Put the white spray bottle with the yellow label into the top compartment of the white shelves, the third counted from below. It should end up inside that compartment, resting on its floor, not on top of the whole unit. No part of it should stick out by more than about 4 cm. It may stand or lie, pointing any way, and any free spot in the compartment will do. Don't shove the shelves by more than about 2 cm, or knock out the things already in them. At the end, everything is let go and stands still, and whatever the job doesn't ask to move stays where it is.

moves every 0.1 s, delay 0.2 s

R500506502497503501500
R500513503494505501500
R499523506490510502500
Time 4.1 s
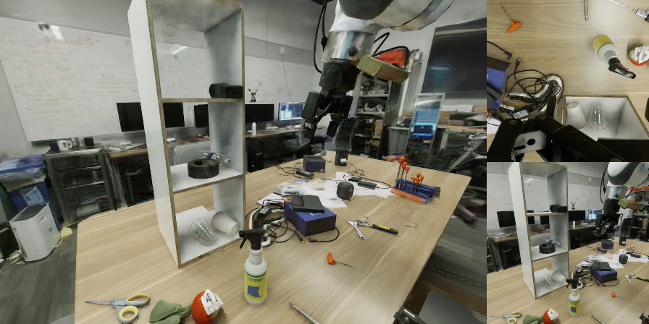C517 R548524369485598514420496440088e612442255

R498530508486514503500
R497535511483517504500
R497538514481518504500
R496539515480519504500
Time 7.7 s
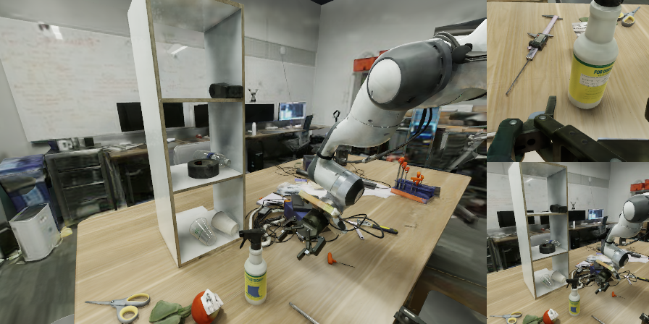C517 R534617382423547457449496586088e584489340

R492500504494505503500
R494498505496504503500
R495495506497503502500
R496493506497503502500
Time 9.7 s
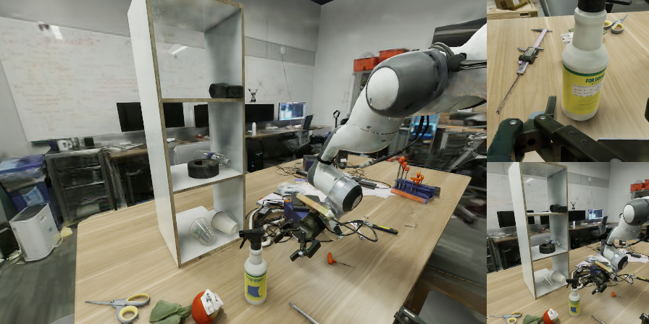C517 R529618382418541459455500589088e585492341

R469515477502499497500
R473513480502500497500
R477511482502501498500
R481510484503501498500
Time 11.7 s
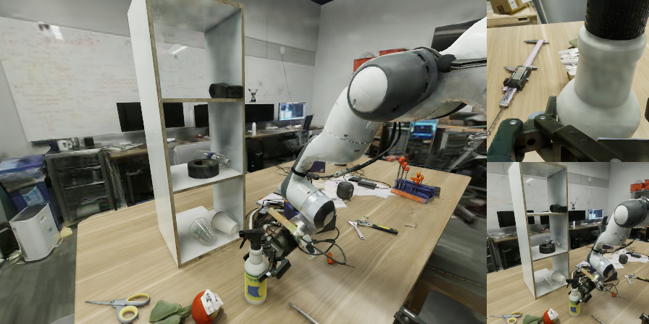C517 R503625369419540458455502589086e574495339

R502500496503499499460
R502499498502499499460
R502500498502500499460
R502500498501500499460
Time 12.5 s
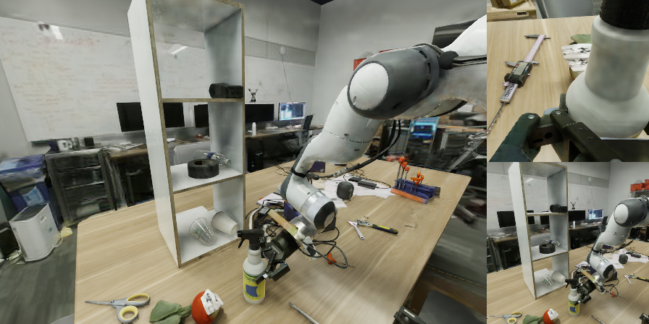C517 R504626368419542459455500589067e574494339

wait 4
R500488500
R500476500
R499455501500502500490
R497438503500503500490
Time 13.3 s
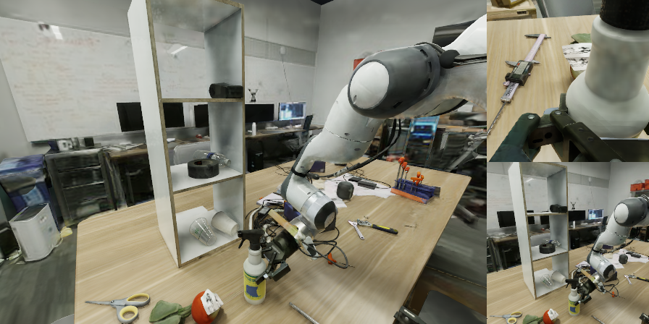C517 R504626368419543459455500589067e574493338

R496421505500509500490
R494412506499514500490
R494408505498517500490
R493408502498518499490
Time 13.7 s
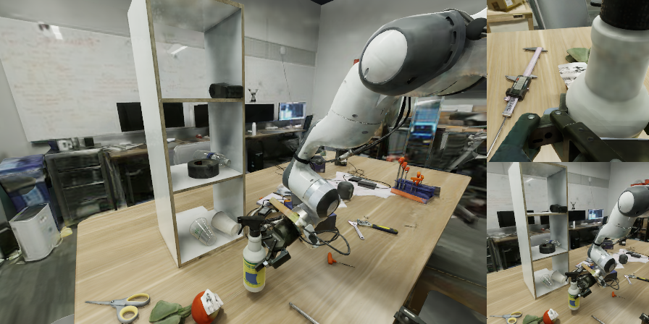C517 R504612370417543463458498591067e576482333

R491408502497519499490
R490409502497519500490
R489409503497519500490
R489410505498519500490
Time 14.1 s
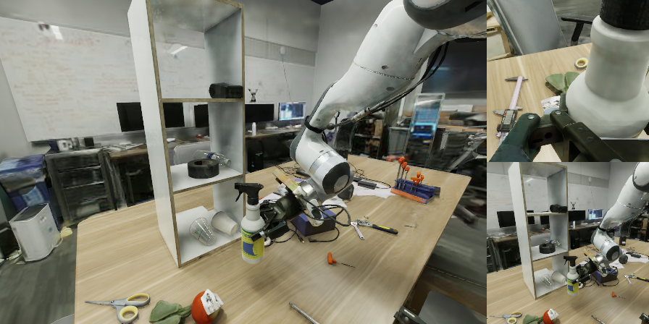C517 R502588373412543478475498597067e580464319

R488410507498519501490
R487409508498519501490
R485410509498518502490
R485410510497518502490
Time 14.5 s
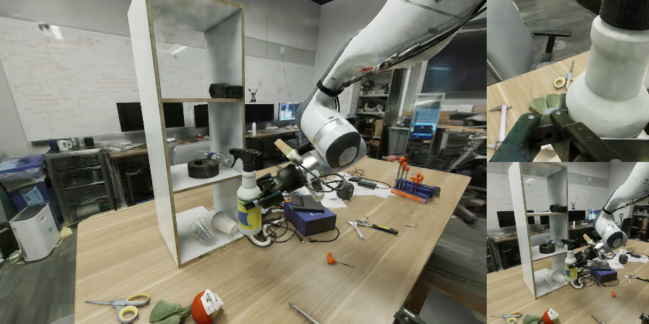C517 R499565375410544495493498600067e585450302

R483410511497518502490
R482411513498519502490
R481411514498519503490
R480411516498518503490
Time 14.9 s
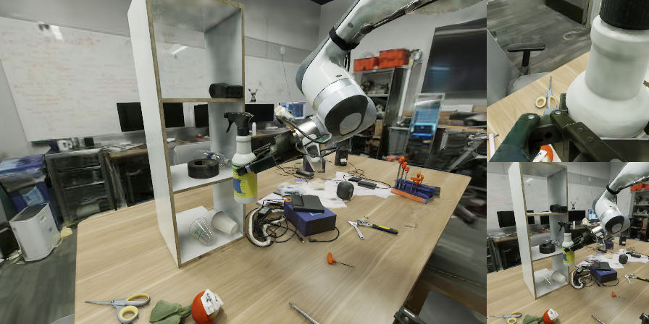C517 R496545379411544509509498600067e590444287

R477411519498518504490
R480432517498512504490
R478433518498512504490
R477433523498513503490
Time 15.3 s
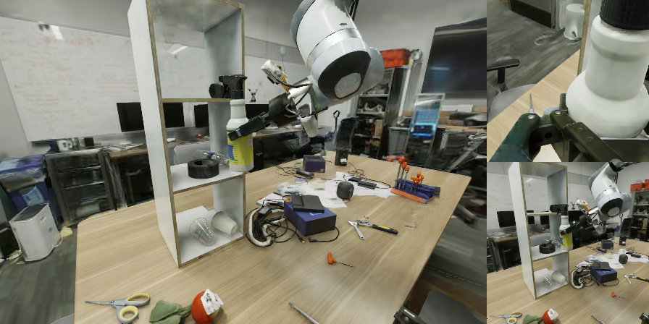C517 R493519383415544528530497595067e595441273

R473424528498515502490
R474437522499511503490
R471434524499511504490
R470433528498513504490
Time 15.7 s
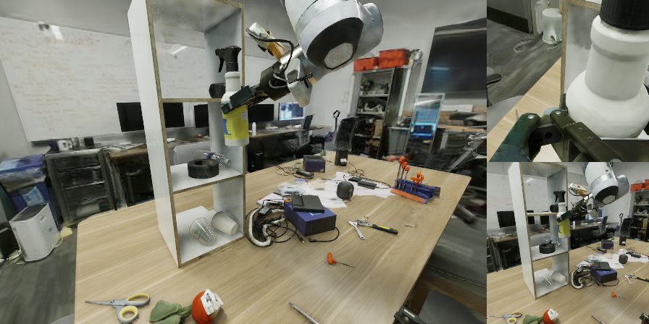C517 R490503388420545540543497590067e595441269

R466427536498515503490
R468443530499511504490
R466447534498511504490
R473464531498508504490
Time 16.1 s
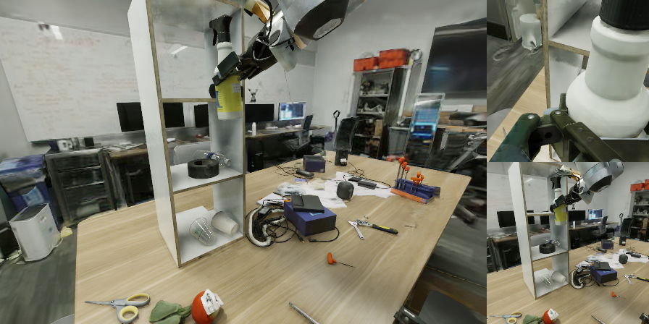C517 R485486393426544550555496584067e594441269

R473464536498507504490
R470462538498506504490
R474469532498504504490
R479477525498502504490
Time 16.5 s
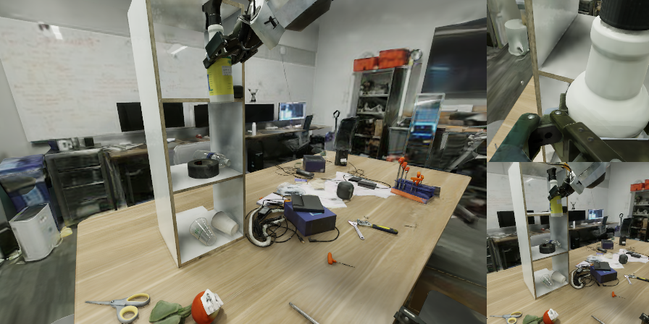C517 R480476398430544556561496579067e591441273

R484485518498501504490
R487488513498501504490
R488488511498500504490
R489488510498500503490
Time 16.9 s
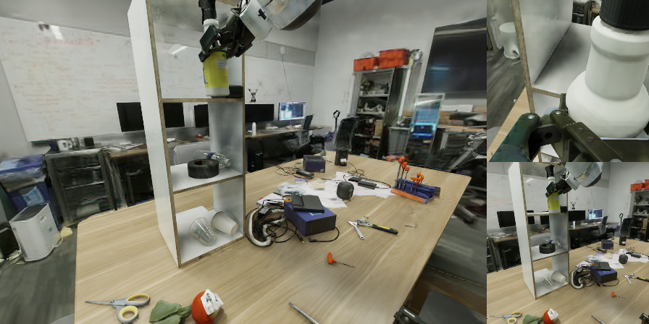C517 R477472403431544558563497578067e589442277

R490489509499500503490
R493491507
R495493504
R498496501
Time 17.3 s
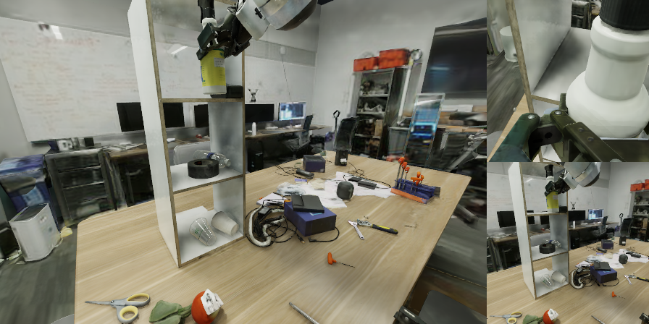C517 R475471404431543558563498577067e588442278

R499498499
R501500497
R501501497
R501501497
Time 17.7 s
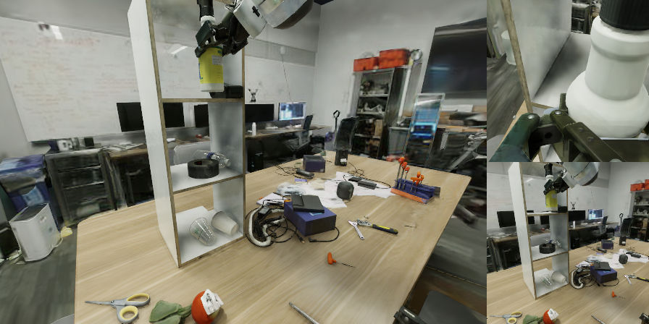C517 R474469406430542557563500577067e587443280

R502501498
R502501498
R502501498
R502501498
R502501498
R502501498
R502501498
R502501498
R502501498
R502501498
R502500498
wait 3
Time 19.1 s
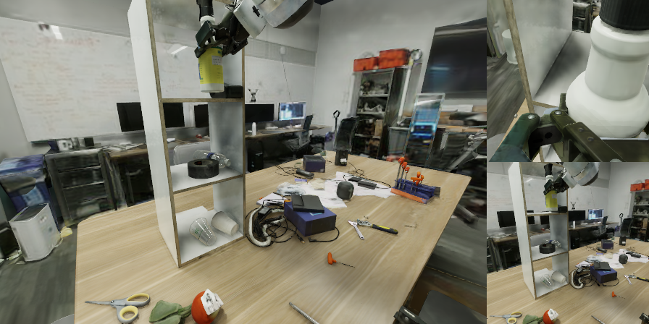C517 R474469405430542557563500578067e587443280

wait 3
R495500508
R490500515
R481500527
R472500539
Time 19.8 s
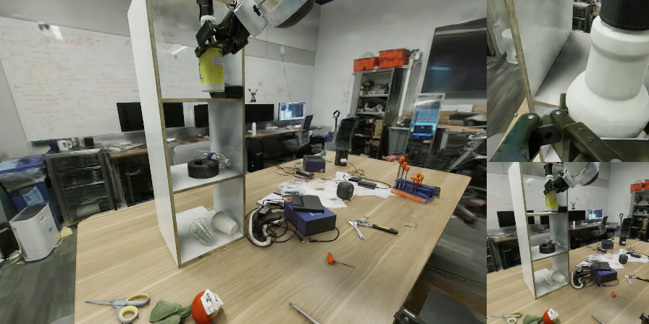C517 R474469405430543557563499578067e587443280

R472499539
R468499545
R464498547
R465496542
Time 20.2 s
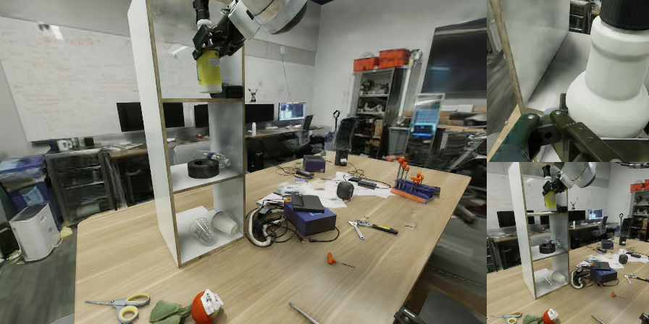C517 R470470411431544558563498577067e584444286

R462496545500500503490
R461496545500500503490
R465496540
R466496538500500503490
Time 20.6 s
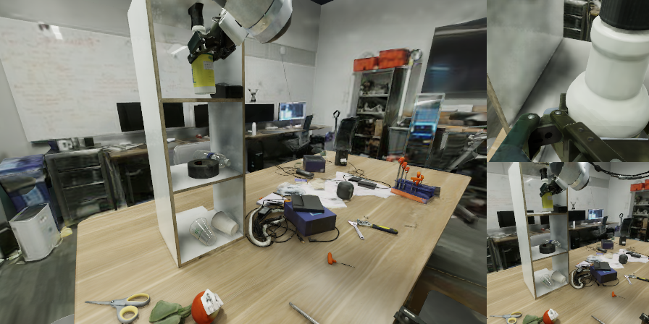C517 R464470421431544558563498577067e579449295

R469497535
R471496532
R474499528
R477502524e473526520
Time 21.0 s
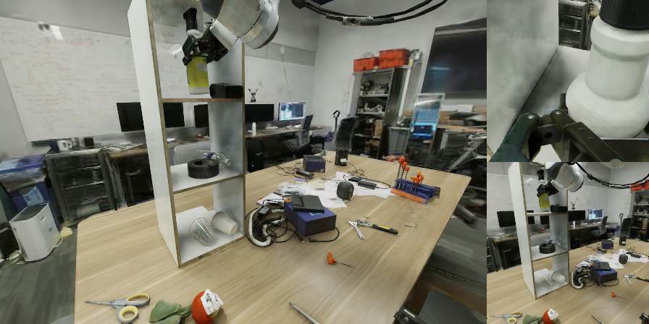C517 R458470429431544557563498577067e573455303

R480504520e475523516
R482506514
R483506508501498503490
R485507506501498502490
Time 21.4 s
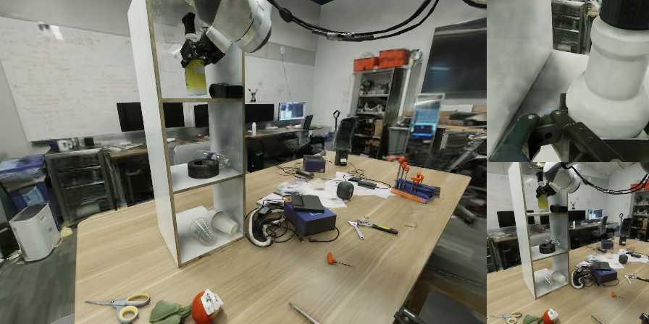C517 R455471435432545558564499577067e569459307

R488507506
R489506505
R489505505502498502490
R489505505502499502490
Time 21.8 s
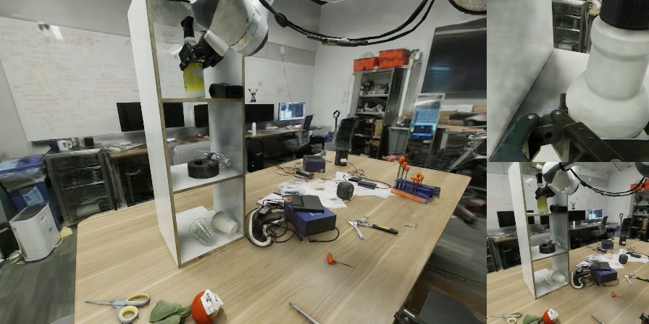C517 R454473435431545557564500577067e567460308

R489505505
R489505505
R489505505
R489505505
R490505505
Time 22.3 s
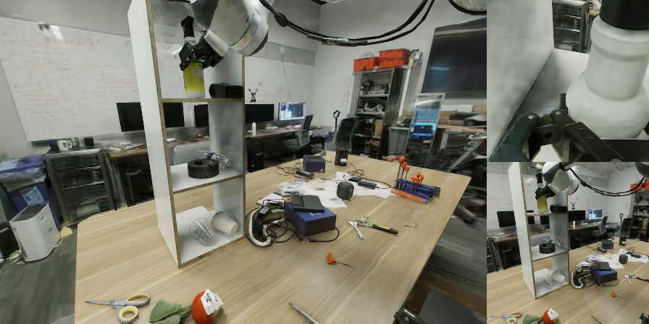C517 R454473435431545557564500577067e567460308

R493505504
R496505503
R499505502
R500505501
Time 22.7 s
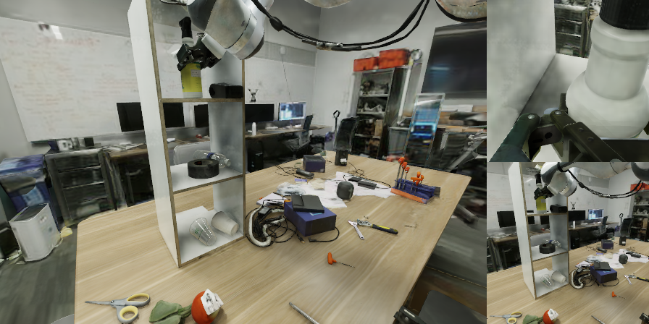C517 R451473436430542558564500577067e566462309

R501505500
R502505499
R502505499
R502505499499499499521
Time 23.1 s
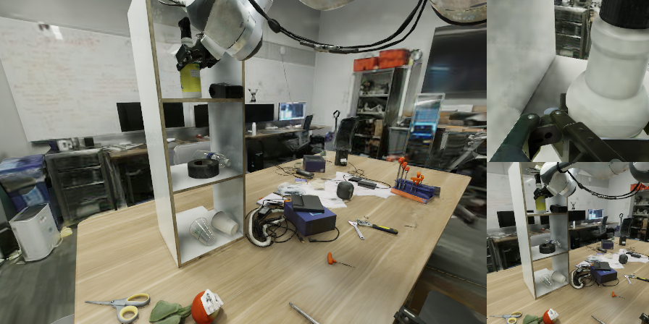C517 R451473437430542558563500577067e565463310

R502505499499499499521
R502505499499500499521
R502502499499500499514
R503495498
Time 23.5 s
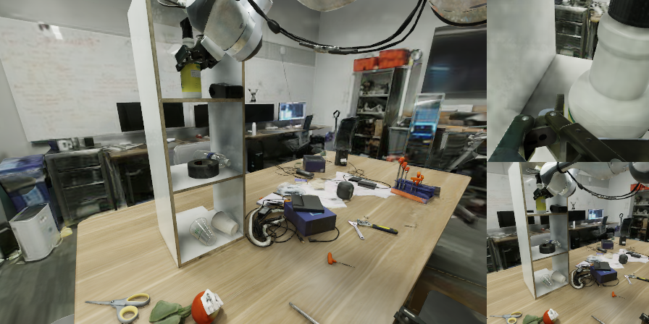C517 R450475437430542558563500577079e565463310

R504492497
R504492497
R504493497
R503496497
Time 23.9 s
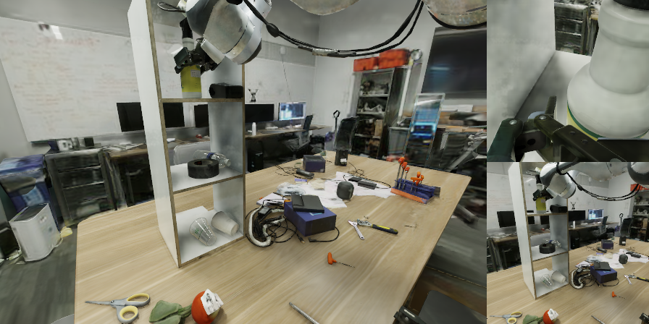C517 R450476437430542557563500577088e565463310

R503499498
R502502498
R502503499
R507502495
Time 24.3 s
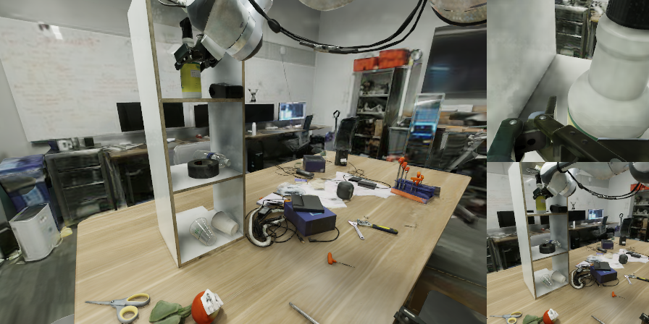C517 R451474437430542557563499578088e565463310

R512501490
R523497480
R531494472
R527494473
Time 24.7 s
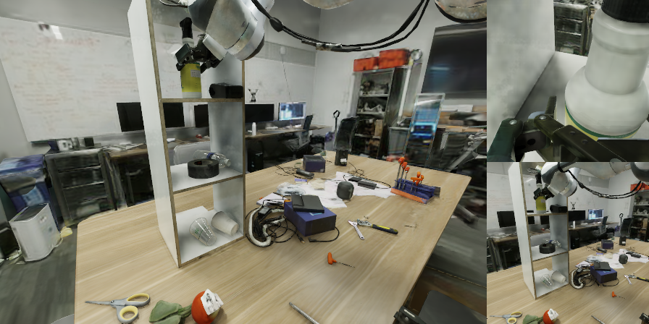C517 R452474436430543557563500577088e567461309

R530494468
R531495467
R532497468
R529498472
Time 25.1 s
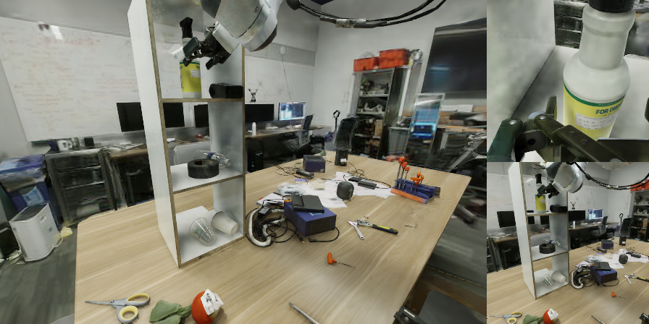C517 R460472430430544557563500578088e573454303

R525498476
R521499479
R518499483
R515498486
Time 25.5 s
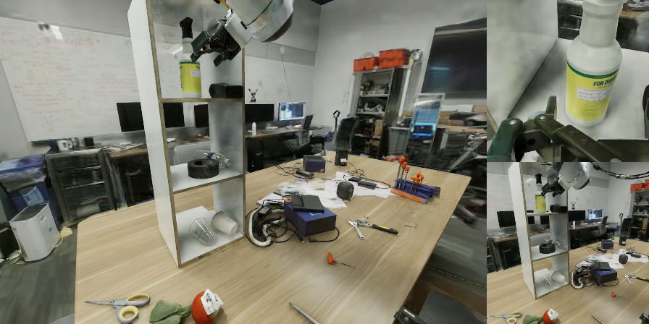C517 R467470424430544556563501578088e579449296

R512498489
R510497491
R509497493
R508497494
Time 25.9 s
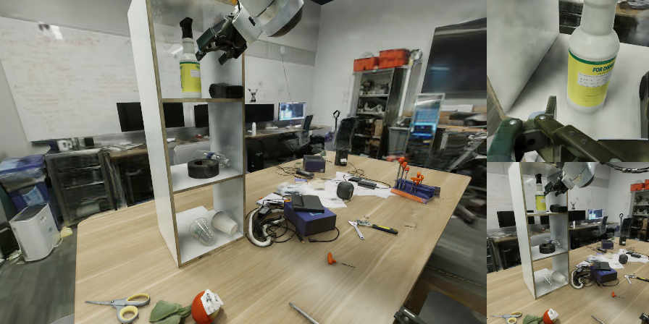C517 R472470419430545556563500578088e583446290

R508497494
R505497496
R503497498
R501497499
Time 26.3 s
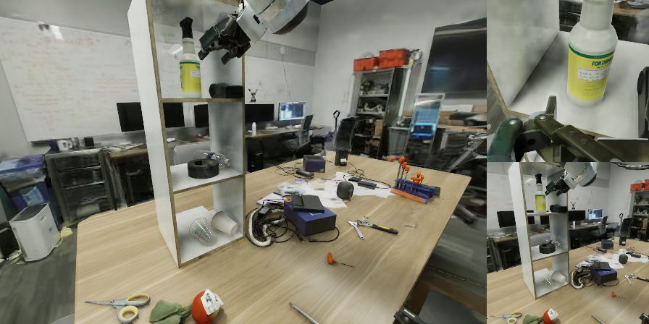C517 R474470417430545556563500578088e584445288

R500497500
R500497501
R500497501502501502500
R500497501
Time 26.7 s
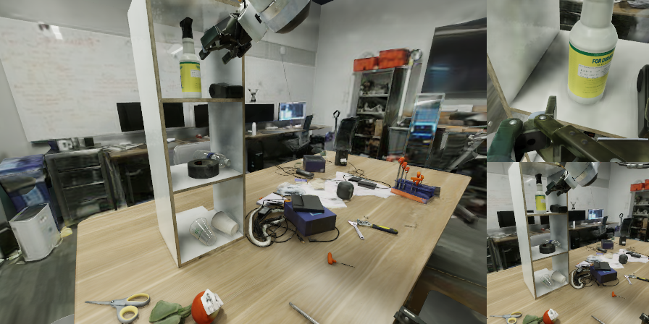C517 R475470416430545556563500578088e585445287

R500498501
hold
hold
hold
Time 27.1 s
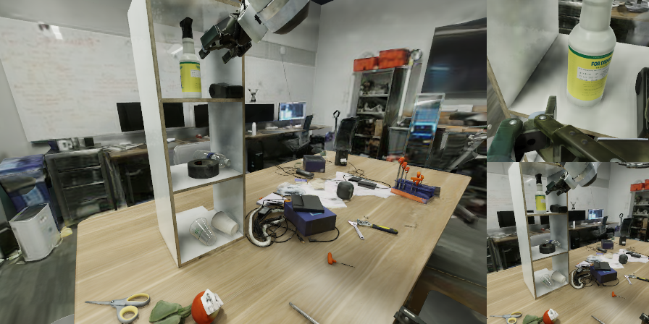C517 R475469417430543557563500577088e585445287

hold
hold
hold
hold
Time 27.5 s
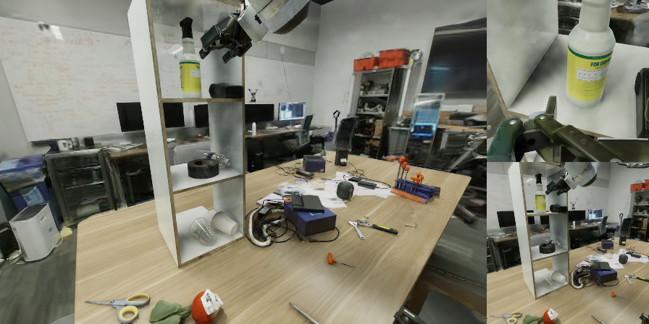C517 R475469417430543557563500577088e585445287

hold
hold
hold
hold
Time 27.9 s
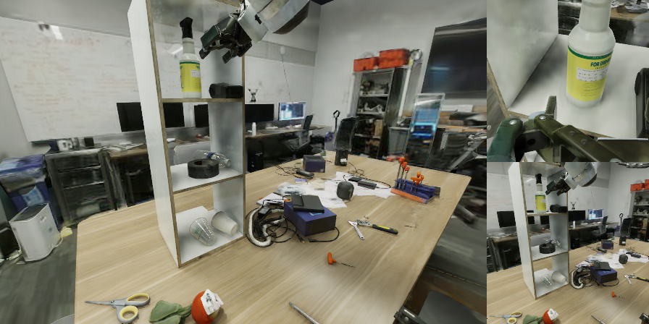C517 R475469417430543557563500577088e585445287

hold
hold
hold
hold
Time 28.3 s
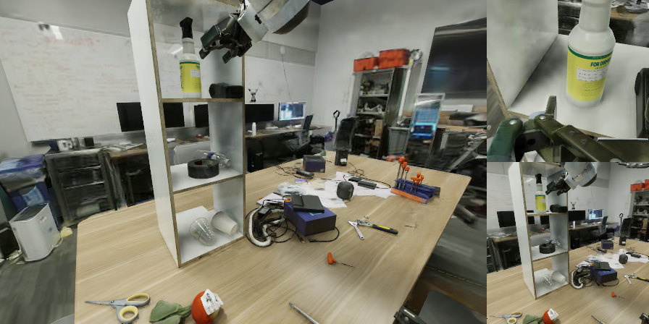C517 R475469417430543557563500577088e585445287

done
